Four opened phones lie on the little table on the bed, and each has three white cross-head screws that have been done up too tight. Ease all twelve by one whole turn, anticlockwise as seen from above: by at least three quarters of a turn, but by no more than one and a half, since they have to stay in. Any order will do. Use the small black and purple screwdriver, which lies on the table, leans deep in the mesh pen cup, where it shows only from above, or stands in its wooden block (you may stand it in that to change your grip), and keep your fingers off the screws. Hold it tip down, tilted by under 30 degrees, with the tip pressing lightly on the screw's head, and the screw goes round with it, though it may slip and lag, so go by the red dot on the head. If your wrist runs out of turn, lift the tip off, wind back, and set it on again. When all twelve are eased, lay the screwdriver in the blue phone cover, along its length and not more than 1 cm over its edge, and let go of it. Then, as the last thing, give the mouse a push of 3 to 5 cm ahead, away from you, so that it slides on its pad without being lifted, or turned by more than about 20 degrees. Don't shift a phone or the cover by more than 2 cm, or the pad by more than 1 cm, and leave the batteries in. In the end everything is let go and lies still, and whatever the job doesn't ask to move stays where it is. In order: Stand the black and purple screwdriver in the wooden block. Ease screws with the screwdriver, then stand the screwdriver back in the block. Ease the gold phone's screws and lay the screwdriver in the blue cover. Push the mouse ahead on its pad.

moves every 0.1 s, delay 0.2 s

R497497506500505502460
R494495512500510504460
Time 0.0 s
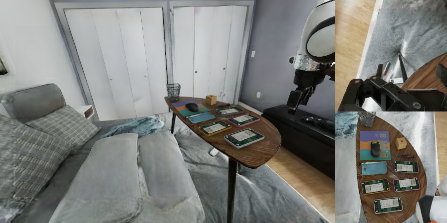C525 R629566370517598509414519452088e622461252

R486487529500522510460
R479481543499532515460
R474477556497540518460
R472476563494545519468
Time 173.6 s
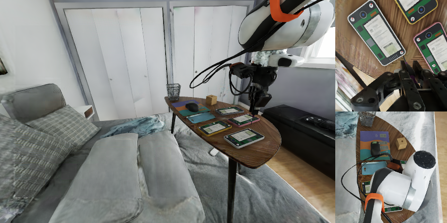C525 R584564368500600501519499598018e583469251

hold
R501499501e503499500
R501497500501502501490e507497499
R500494500501505501490e515494498
R500492499501509501490e524491497
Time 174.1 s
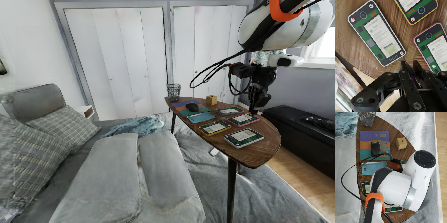C525 R584564368500600501520499598018e584468251

R500492498501513500490e533488497
R500494499501516500490e540486499
R499496500501519500490e546485502
R500500502502520501490e549484506
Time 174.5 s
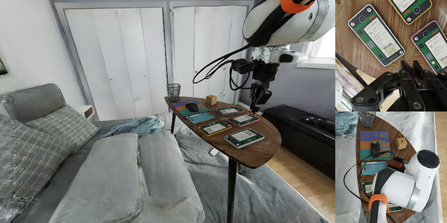C525 R584561368498600501530499595018e591466250

R500504502501522501490e551485510
R500509502501522500490e550486514
R500513502500522500490e548488517
R498516502500522499490e545489520
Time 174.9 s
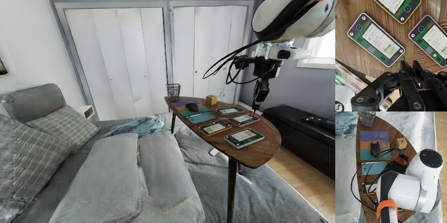C525 R584559368497600502550500587018e603462252

R498519502500521499490e541491522
R497520502500519498490e536493522
R496520502501517498490e530495521
R496518502501515498490e524496518
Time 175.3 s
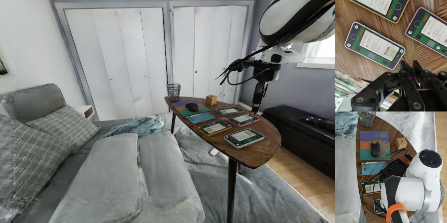C525 R585563368498600500567502574018e615459257

R496515502502511499490e519498515
R496511502502508499490e513499510
R496507502502504499490e509500505
R496504502503502499490
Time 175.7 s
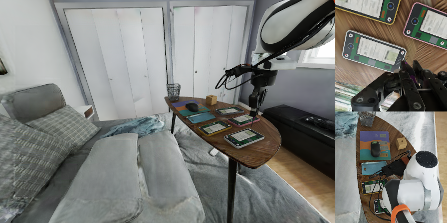C525 R585567368499600498577502564018e621458262

R497502502503501500490
R497501503503500500490
R497501502503500500490
R497502501
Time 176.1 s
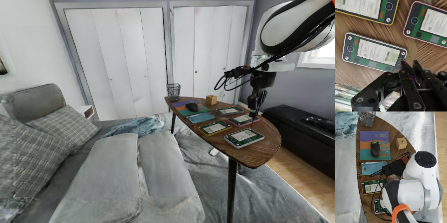C525 R585568368499600498578502563018e622458264

R498502500
hold
hold
hold
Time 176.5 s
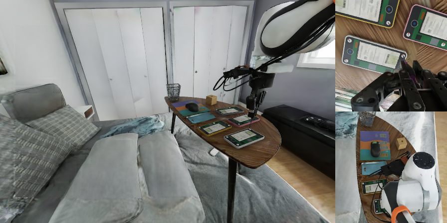C525 R584569369500600500578500563018e622458264

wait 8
R501501498e500500499
R501504498499500499490e499499502
R501506498e498499503
R501505498e498499504
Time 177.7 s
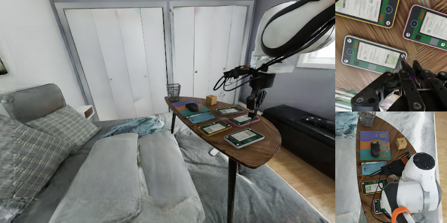C525 R584569368499600500578500563018e623458263

R500503500
R500502501
R499502501
R499502501
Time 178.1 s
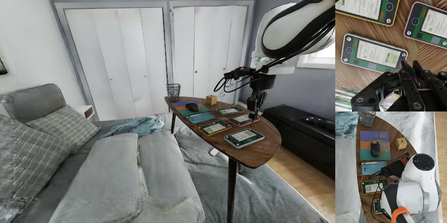C525 R584569368500600500578500563018e623458263

R499502501
R499502501
R499502501
R499502501
R499502501
R499502501
R499502501
R499502501
R499502501
R499502501e499499504
R499502501499499500490e499499504
R499502501499497500490e499499504
R499502501499495500490e499499504
R499502501499493500490e499499504
R499502501499491501490e499499504
R500502501499489501490e499499504
R500502501499488501490e499499504
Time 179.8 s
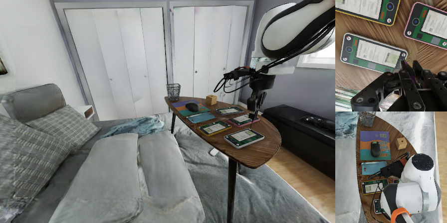C525 R584569368501600500576499565018e622458263

R500502501499486501490e499499504
R500502501499484501490e499499504
R500502501499483501490e499499504
R500502501499482501490e499499504
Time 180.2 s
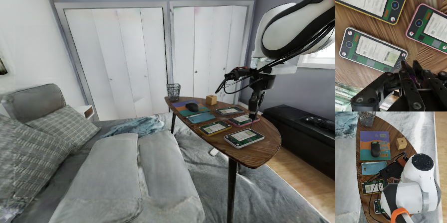C525 R584569368501600500568500574018e622458263

R500502501499480501490e499499504
R500502501499479501490e499499504
R500502501499478501490e499499504
R500502500499476501490e499499504
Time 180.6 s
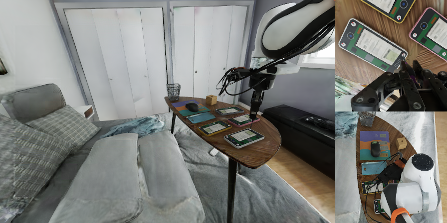C525 R584569368500600500554500584018e622458263

R500502500499475501490e499499504
R500502500499474501490e499499504
R500502500499473501490e499499504
R500502500499472501490e499499504
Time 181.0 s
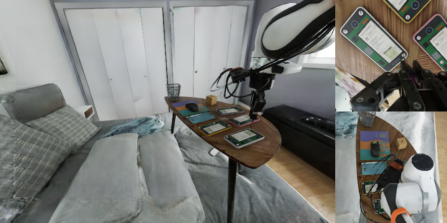C525 R584569368500600500533500594018e622458263

R500502500499471501490e499499504
R500502500498470501490e499499504
R500502500498469501490e499499504
R500502500498468501490e499499503
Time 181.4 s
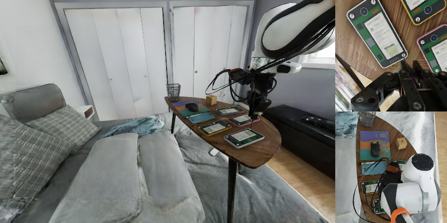C525 R584569368500600500507500600018e622458263

R500502500498467501490e499499503
R500502500498466501490e499499503
R500502500498466501490e499499503
R500502500498465501490e499499503
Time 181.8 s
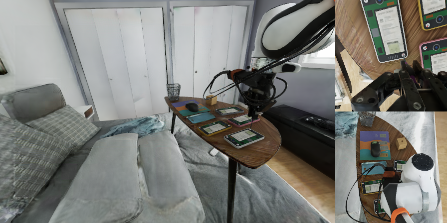C525 R584569367501600500476501597018e622458264

R500502500498464501490e499499503
R500502500498464501490e499499503
R500502500498463501490e499499503
R501502499498463501490e499499503
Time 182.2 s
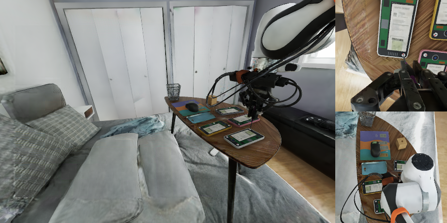C525 R584569367501600499444501583018e622458264

R501502499498462501490e499499503
R501502499498461501490e499499503
R501502499498461501490e499499503
R501502500498461501490e499499503
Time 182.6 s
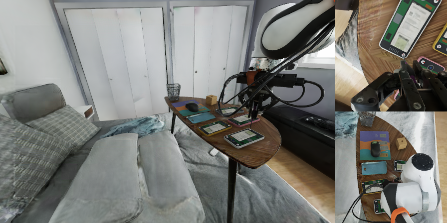C525 R584569367501600499418501558018e622458264

R501502500498461501490e499499503
R501502500498460501490e499499503
R501502500498460501490e499499503
R501502500498459501490e499499503
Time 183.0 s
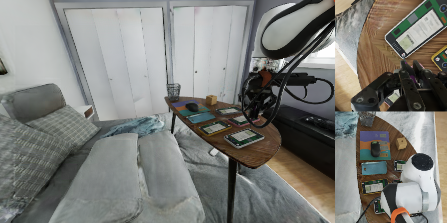C525 R584569367501600499403501523018e622458264

R501502500498459501490e499499502
R501502500498459501490e499499502
R501502500498460501490e499499502
R502502500498460501490e499499502
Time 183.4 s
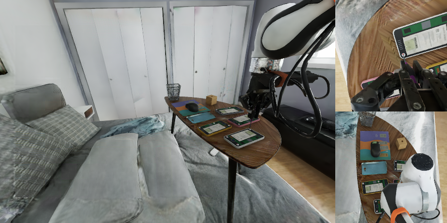C525 R584569367502600500401501483018e622458264

R502502500498460501490e499499502
R502502500498459501490e499499502
R501502500498459501490e499499502
R501502500498459501490e499499502
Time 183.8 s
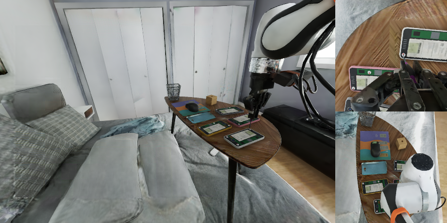C525 R584569367502600500416501446018e622458264

R501502500498460501490e499499502
R502502500498460501490e499499502
R501502500498460501490e499499502
R501502500498461501490e499499502
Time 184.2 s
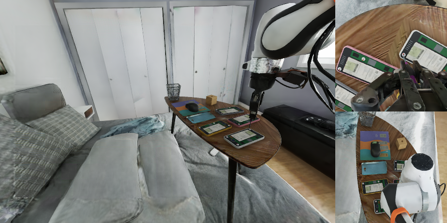C525 R584569367502600500443501418018e622458264

R501502500498461501490e499499502
R501502500498461501490e499499502
R501502500498462501490e499499502
R501502500498462501490e499499502
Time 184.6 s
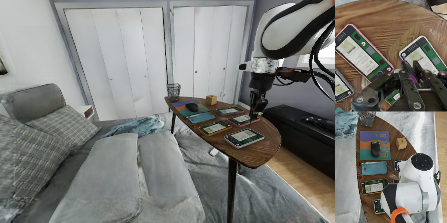C525 R584569368502600500478501402018e622458264

R501502500498463501490e499499502
R501502500498463501490e499499502
R501502500498464501490e499499502
R501502500498465501490e499499502
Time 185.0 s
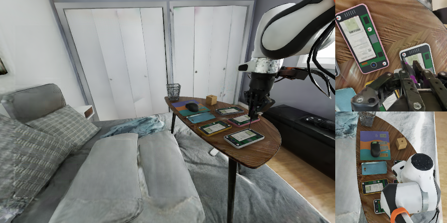C525 R584569368502600500514500401018e622458264

R501502500498465501490e499499502
R501502500498466501490e499499502
R501502500498467501490e499499502
R501502500498468501490e499499502
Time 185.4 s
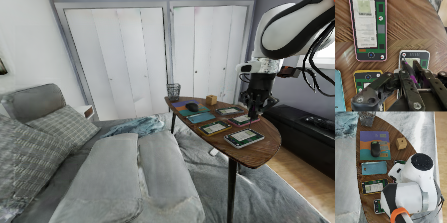C525 R584569368502600501547500412018e622458264

R501502500498468501490e499499502
R501502500498469501490e499499502
R501502500498470501490e499499502
R501502500498471501490e499499502
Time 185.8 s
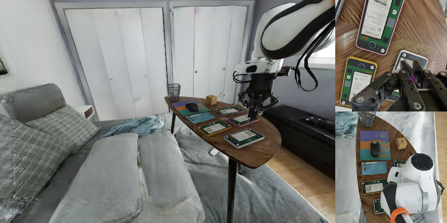C525 R584569368501600501571500430018e622458264

R501502500498472501490e499499502
R501502500498473501490e499499502
R501502500498475501490e499499502
R501502500498476501490e499499502
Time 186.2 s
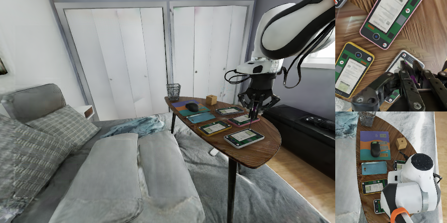C525 R584569368501600501588499452018e622458264

R501502500498477501490e499499502
R501502500498478501490e499499502
R501502500498479501490e499499502
R501502500498481501490e499499502
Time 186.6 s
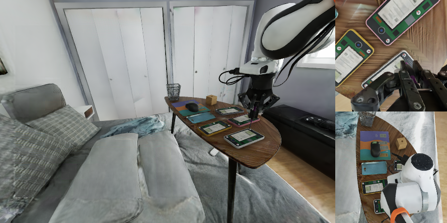C525 R584569368501600501596499472018e622458264

R501502500498482501490e499499502
R501502500498484501490e499499502
R501502500498485501490e499499502
R501502500498486501490e499499502
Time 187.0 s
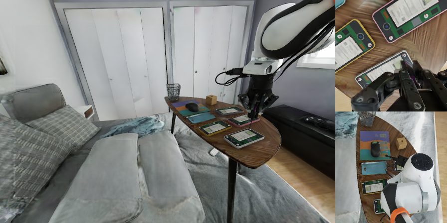C525 R584569368501600501599499489018e622458264

R501502500498488501490e499499502
R501502500499489501490e499499502
R501502500499491501490e499499502
R501502500499493501490e499499502
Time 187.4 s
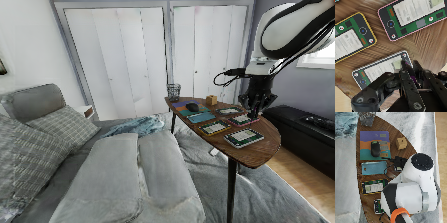C525 R584569368501600501600499500018e622458264

R501502500499495501490e499499502
R501502500499496501490e499499502
R501502500499497501490
R501502500499497501490
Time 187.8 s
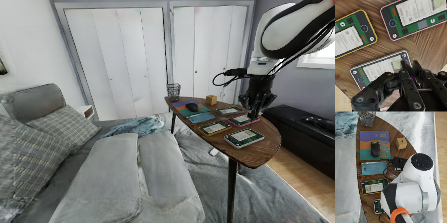C525 R584569368501600501600499504018e622458264

R501502500499498501490
R501502500
R501502500
R501502500
R501502500
R501502500
R501490500
R501478500
R501473500
R502469499e521504494
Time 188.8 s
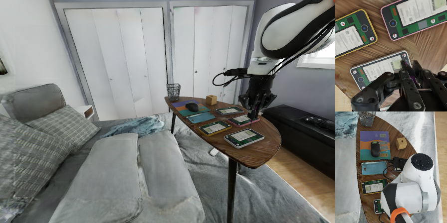C525 R584569368501600501600499505018e623458264

R498474492498522501490e516504490
R494480486498546501490
R491485482499565501490
R488487479499574501490
